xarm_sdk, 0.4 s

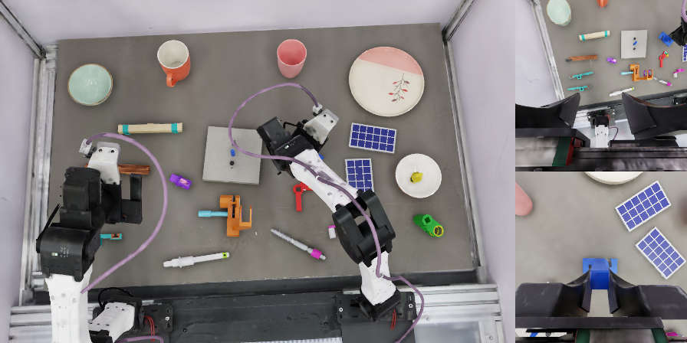R 417 -163 60, 50 -50 -70, -71 -70 0, 24. L 239 267 349, 62 -10 -78, -15 -99 1, 86. Camera -14 -11 1441, 26 -1 -97, -5 -100 0
right.set_servo_cartesian([417.2, -162.9, 60.2, -179.8, -45.2, -45.3])
right.set_gripper_position(235)
left.set_servo_cartesian([239.4, 266.9, 349.4, 179.6, -39.1, -8.6])
left.set_gripper_position(850)

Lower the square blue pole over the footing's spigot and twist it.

right.set_servo_cartesian([420.9, -126.0, 109.5, -183.1, -43.5, -33.7])
right.set_gripper_position(0)
left.set_servo_cartesian([239.4, 266.9, 349.6, 179.6, -39.1, -8.6])
